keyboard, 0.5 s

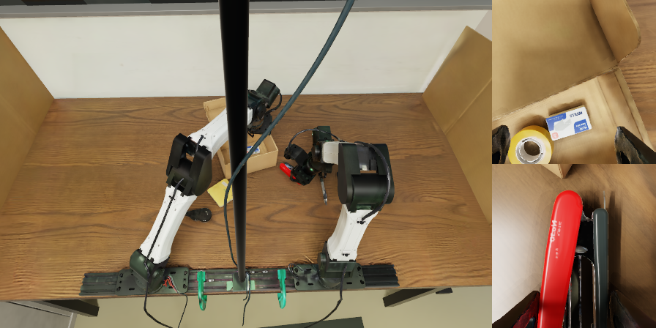R 187 892 550, -33 91 25, 62 1 79, 45. L 32 785 674, 2 89 47, 100 3 -9, 68. Camera 907, 1 83 55, 100 -1 0

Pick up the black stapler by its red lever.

R> a1 x21 L> x1
